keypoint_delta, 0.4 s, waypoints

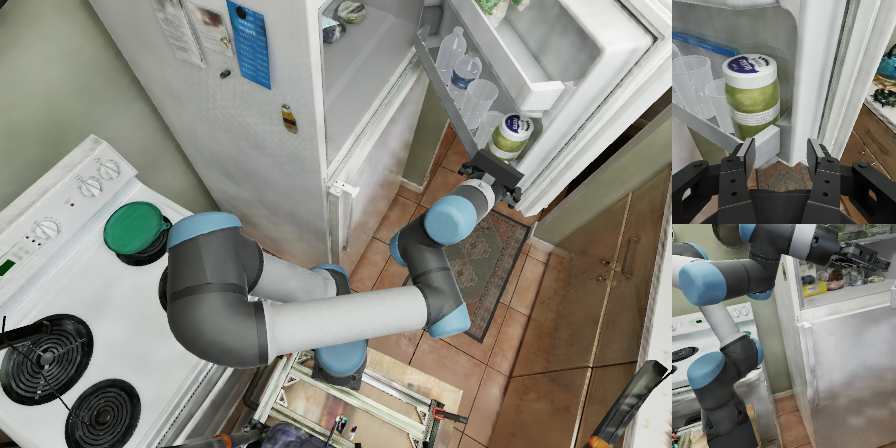R 367 652 455, 63 44 64, 72 -1 -69, 46. Camera 1074, 0 89 45, 100 0 0

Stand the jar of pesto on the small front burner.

R436473608577472452535473432
